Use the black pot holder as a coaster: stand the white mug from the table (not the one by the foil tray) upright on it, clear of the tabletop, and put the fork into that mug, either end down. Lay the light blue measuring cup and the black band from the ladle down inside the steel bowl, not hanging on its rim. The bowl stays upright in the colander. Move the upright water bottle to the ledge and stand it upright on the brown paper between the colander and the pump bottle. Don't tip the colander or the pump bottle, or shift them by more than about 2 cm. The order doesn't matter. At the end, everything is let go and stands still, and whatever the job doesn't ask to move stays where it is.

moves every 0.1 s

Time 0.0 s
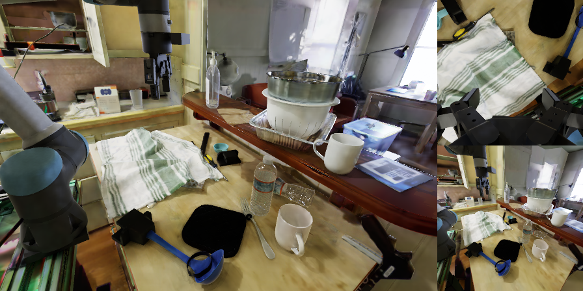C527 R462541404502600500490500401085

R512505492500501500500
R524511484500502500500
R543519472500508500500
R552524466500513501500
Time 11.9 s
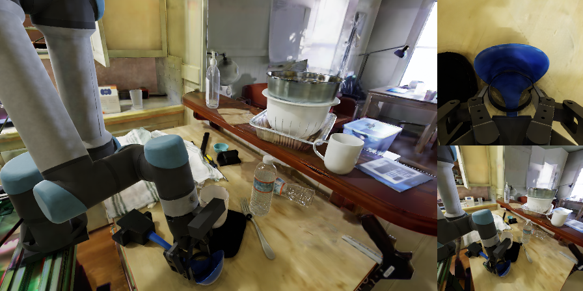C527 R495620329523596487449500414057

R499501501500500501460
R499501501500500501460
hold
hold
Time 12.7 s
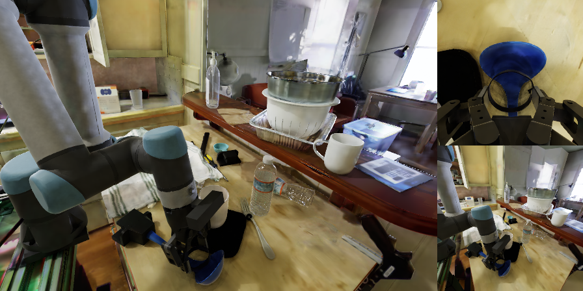C527 R494614331522597487450500413057

R501433518500493500490
R508424526500490499490
R512425530500489499490
R518428536500487499490
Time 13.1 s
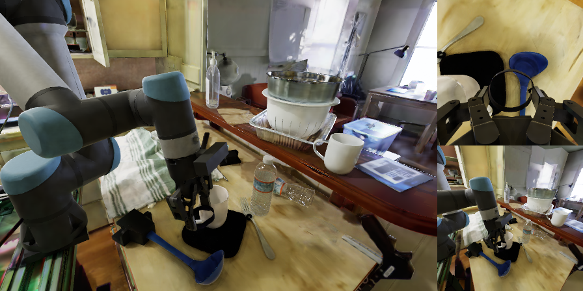C527 R496589340523597490460500408057

R520430540500486499490
R523433544501485499490
R523434547501485499490
R525437550500484499490
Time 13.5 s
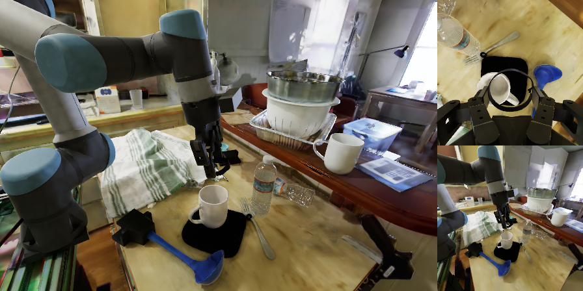C527 R504565356524597496477501403057

R525440551500484498490
R527443553500484498490
R528444553500484498490
R530446555500483499490
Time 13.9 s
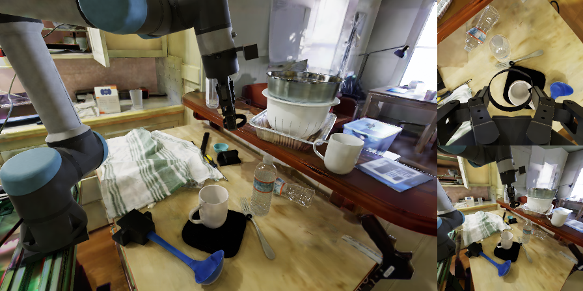C527 R513545375526596501497502400057

R531447555500483498490
R534450556500484498490
R536452556500485497490
R539457557500486498490
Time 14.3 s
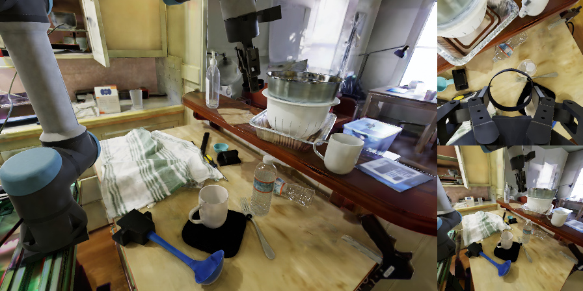C527 R526527394528596506517501401057

R541460558500486498490
R546467559500487498490
R549471559500487497490
R554479556500489498490
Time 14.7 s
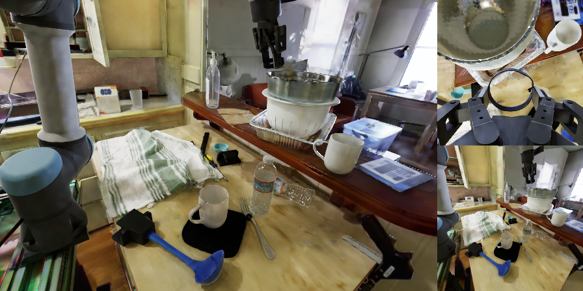C527 R540516413529595510531501405057

R556482554500490498490
R552488542500493499490
R544491533500496499490
R525495516
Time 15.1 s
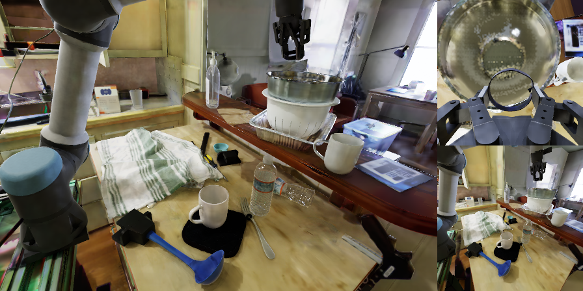C527 R560511429529595513540500408057

R511498508
hold
hold
hold
R510509506
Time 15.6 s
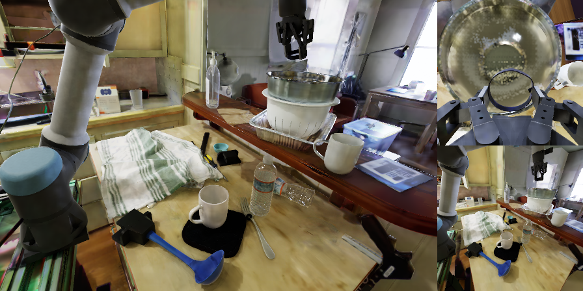C527 R561511430529595513540500408057

R520519510
R529535516
R530543518
R527552519
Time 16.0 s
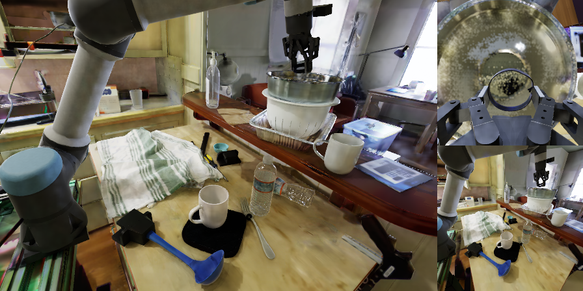C527 R571523436529595513540500408057

R523555517
R518559514
R515560513
R511556509
